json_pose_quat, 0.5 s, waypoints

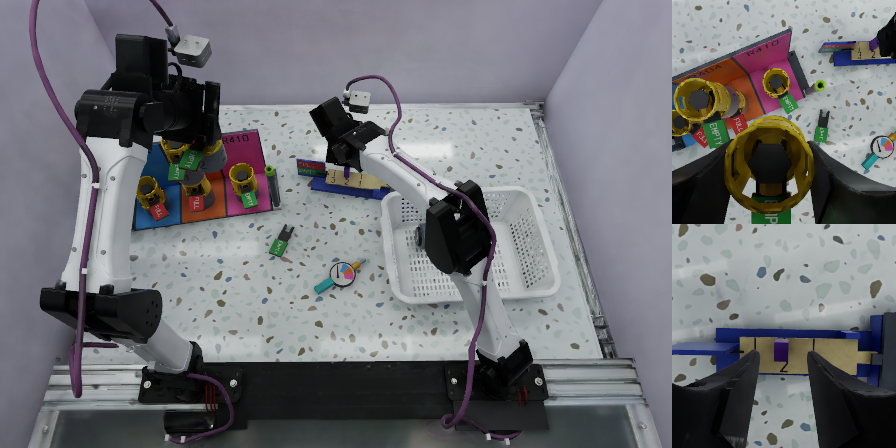R 498 -20 113, 71 -12 -69, -18 -98 -1, 38. L 373 250 351, 70 -17 -69, -23 -97 1, 56. Camera -165 19 967, 49 -1 -87, -1 -100 0
{"right": {"position": [0.498, -0.020, 0.113], "rotation": [0.030, 0.917, -0.084, 0.389], "gripper": 0.038}, "left": {"position": [0.373, 0.250, 0.351], "rotation": [0.050, 0.914, -0.106, 0.388], "gripper": 0.056}}

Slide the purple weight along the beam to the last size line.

{"right": {"position": [0.498, -0.017, 0.105], "rotation": [0.037, 0.915, -0.088, 0.393], "gripper": 0.037}, "left": {"position": [0.383, 0.313, 0.372], "rotation": [0.038, 0.908, -0.087, 0.407], "gripper": 0.042}}
